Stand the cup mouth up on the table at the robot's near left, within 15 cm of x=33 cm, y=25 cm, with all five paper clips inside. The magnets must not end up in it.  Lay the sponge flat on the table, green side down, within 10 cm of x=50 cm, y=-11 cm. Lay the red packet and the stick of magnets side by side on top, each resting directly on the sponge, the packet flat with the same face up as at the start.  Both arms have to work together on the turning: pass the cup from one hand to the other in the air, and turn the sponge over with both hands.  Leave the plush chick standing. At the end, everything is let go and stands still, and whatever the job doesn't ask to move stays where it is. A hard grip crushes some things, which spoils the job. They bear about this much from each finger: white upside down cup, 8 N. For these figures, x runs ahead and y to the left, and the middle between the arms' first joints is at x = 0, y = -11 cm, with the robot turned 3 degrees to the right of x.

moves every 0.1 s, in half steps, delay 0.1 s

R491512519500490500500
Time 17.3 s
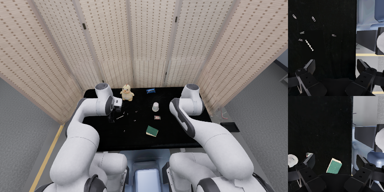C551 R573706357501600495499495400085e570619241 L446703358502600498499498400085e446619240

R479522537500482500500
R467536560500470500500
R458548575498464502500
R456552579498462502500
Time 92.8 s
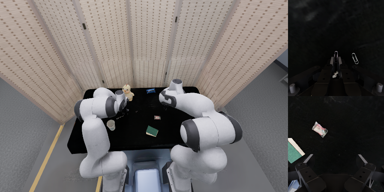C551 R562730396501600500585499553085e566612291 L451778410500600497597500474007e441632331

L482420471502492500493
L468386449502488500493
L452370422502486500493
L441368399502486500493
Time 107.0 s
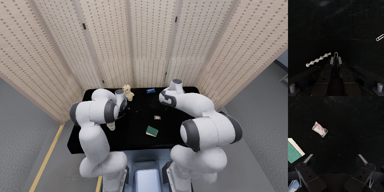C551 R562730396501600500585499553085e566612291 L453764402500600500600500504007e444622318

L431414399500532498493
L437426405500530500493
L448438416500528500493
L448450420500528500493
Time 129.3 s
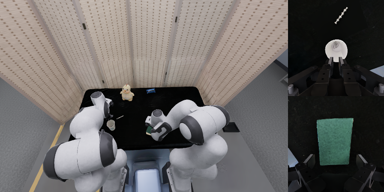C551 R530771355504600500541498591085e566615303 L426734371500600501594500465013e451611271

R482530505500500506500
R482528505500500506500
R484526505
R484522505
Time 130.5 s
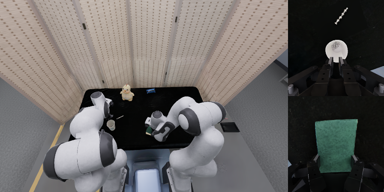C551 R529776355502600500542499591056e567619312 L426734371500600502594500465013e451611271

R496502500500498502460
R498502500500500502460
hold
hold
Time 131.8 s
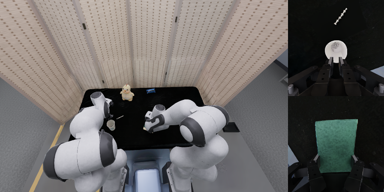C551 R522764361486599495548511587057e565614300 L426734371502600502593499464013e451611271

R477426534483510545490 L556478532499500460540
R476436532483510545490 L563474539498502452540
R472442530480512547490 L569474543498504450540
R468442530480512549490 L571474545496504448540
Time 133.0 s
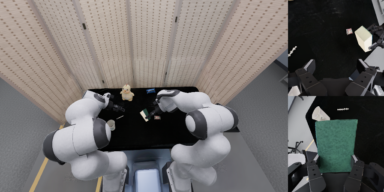C551 R511739377425564482541566563057e575616306 L456724386568573507569438463085e443611286

R455434541484516559490e550528552 L571474549498506444500
R455432543486516559490e548530550 L569474549498506444500
R457432545486516557490 L569474549500506444500
R455430543488516557490 L569474547500508446500
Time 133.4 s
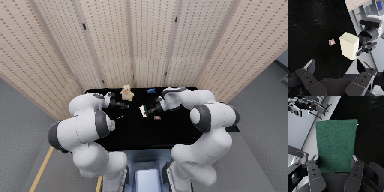C551 R506732383410541484528581551057e583620313 L467720391585551508550422462085e441613296

R453430545488516557490 L571476543500508446500
R463444533493512544490 L550482532499508460500
R470444532495512542490 L548486528501508462500
R474442530495512540490 L548486524501506464500
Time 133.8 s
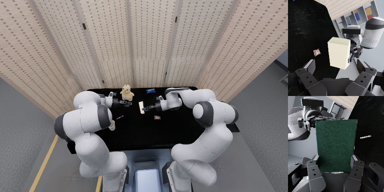C551 R501726388403520489514590541057e589625319 L476717396595530508531413461085e440616306

R476440530495512540490 L551484520501506464500
R482450525500508530490 L539488515500508472500
R489458517504506522490 L533490511500508476500
R491464511507504517490 L529488510500508478500
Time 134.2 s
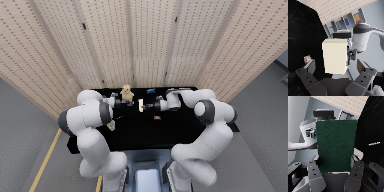C551 R499722391401507493504593536056e593629323 L482716398598517508519410461085e439619312

R493466508507504513490 L529488510500506478500
R494466506509502511490 L529488508502506478500
R494466506509502511490 L528490506502506478500
R494472504507502509490 L526490506501506480500
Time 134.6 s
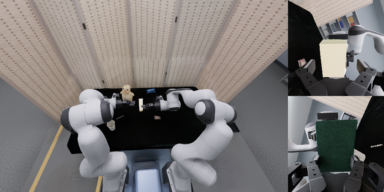C551 R499721392400503493501593536056e594630324 L485716399599509508512409460085e439621316

R496482502506502504490 L526490506499506480500
R498490498 L520488505499506484500
R500496496 L516488505501506486500
R500500496 L510488505501506490500
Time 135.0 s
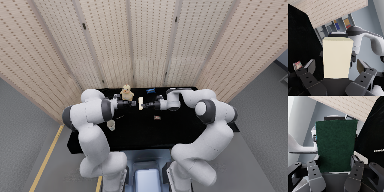C551 R498718393400500494498592539056e594629324 L488716399600504508507409460085e439622318

R500502496 L508488505501506490500
R500502496 L506488504501506492500
R500502496 L506488504501506492500
R500502496 L504492504501506492500
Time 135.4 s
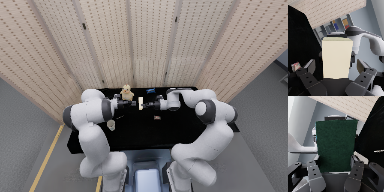C551 R498718393400500494498592539056e594629323 L488715399600502507505409459085e439622319

R500502496 L502496504498504494500
R500502496
hold
hold
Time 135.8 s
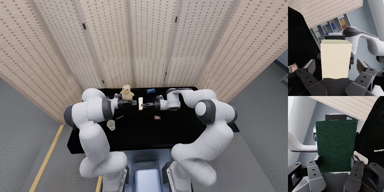C551 R498718393400501494498592539056e594629323 L489715400600499505501409459085e439624321

L498498496
L500496496
L500498496
L500498496
L512498497
L526498498
L536498499
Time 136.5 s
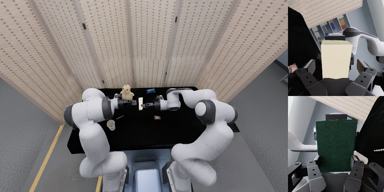C551 R498718392400501494499592539056e593629323 L489714400600498505500409460085e439624321

L538498501
L534500503
L524504504500496506500
L522506506500496506500
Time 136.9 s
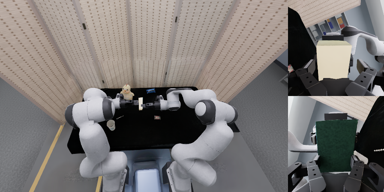C551 R498718392400501494499592539056e593629323 L494713400600497503498409459085e439624321

L522506506500494506500
L524506506500494506500
L526506504500494506500
L524506504500496506500
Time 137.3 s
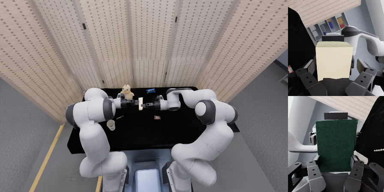C551 R498718392400501494499592539056e593629323 L496713400600497503498409459085e440624322

L518506501498496506500
L512506501498494506500
L508506503498494506460
L508506503498494506460
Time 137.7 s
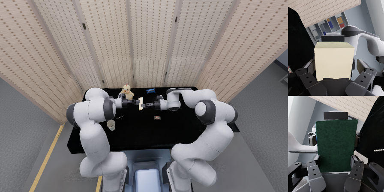C551 R498718392400501494499592539056e593629323 L498714400600497502498409459083e441624322

L508506503498494506460
L508504501498494506460
L508500499498496504460
L508498497500498504460
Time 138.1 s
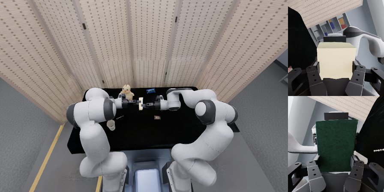C551 R498718393400501495499592539056e593629323 L498714401600498504500409459058e441624321

L506498494500500502460
R496500498 L504498494500500502460
R496500498 L504498494
R496500498 L504498494
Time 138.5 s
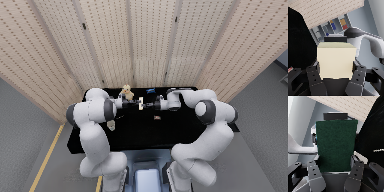C551 R499718393400501495499592539056e594629323 L498715401600500506502409459058e441623320

R496500500 L504498494
R496498500 L504496496
R496498500 L504496496
R496498500 L504496496
R496498500500498500529 L504496496
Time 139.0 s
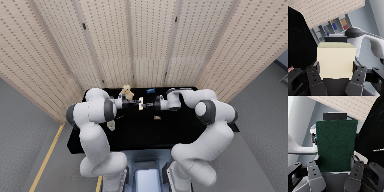C551 R499718393400501495499592539056e594629323 L498715401600500506503409460058e442623320

R496498500500498500529 L504496496
R496498500500498500529 L504496496
R498498500500500500522
R528498504500500500513 L492498503
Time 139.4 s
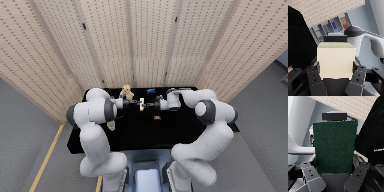C551 R498718392400501494499592539076e594629323 L500714400600500505502409459058e442623319

R556498506500500500505 L488500505
R584504508494506496500 L488500505
R604506506488510493500 L488500505
R594506499486510493500 L492500503
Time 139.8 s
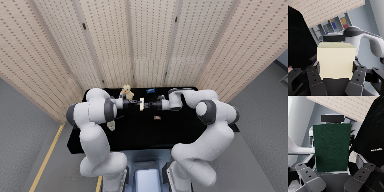C551 R504719394400502498501593538085e595629322 L499714400600500505502409459058e442623319

R579512490479516486500 L496512504497500508490
R561518485471520482500 L500524504495498516490
R547522483468526478500 L502540504492496531490
R541526487464532473500 L504554504489494545490
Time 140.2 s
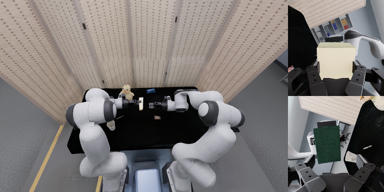C551 R515722396400506506508596527085e596626317 L498715401600502507505408461058e442622319

R537530489464536471500 L508558501488494553490
R537530489462536469500 L508558497488492557490
R535530489462536469500 L506558494488492559490
R535530489462536469500 L505558492487492561490
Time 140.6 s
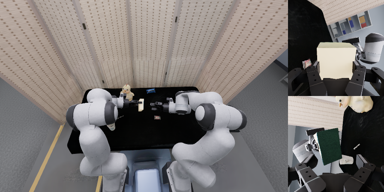C551 R520726397404520521522597507085e588620311 L498724403596525511527409469058e445620315

R533530488464538469500 L502558494487494561490
R533532488464538471500 L502558496488492559490
R531530488464538471500 L500558498488492559490
R533530490462536471500 L500558498490492559490
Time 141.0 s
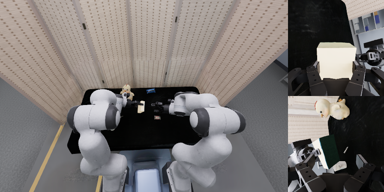C551 R525731397413537533533593484085e579616304 L498733404585552513553418478058e448618311

R533530492462536471500 L500558500490492559490
R533528492464538473500 L500556502490492559490
R533528494464538473500 L498556504490492559490
R533530492464538473500 L497558508490492557490
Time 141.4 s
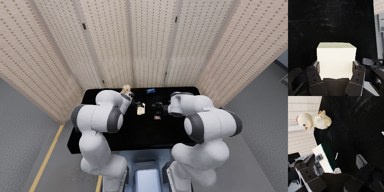C551 R529737397426555539540583460085e571614298 L498742404566574511575435487058e452618310

R533530492464538475500 L499560512492492558490
R533528494466538475500 L499564514492492558490
R532528496466538475500 L503566518492492558490
R532528498464536475500 L502568524492492556490
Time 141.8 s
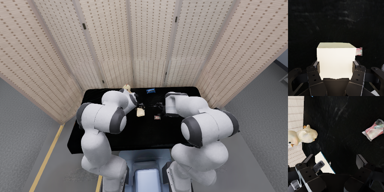C551 R534742397442570540539568438085e567613297 L497750402543590507590458495058e457619311

R530528502464536475500 L502572530494490556490
R528530506466536477500 L503578536494490556490
R521530508469534480500 L505590536496494548490
R518532507471530484500 L509600537499496538490
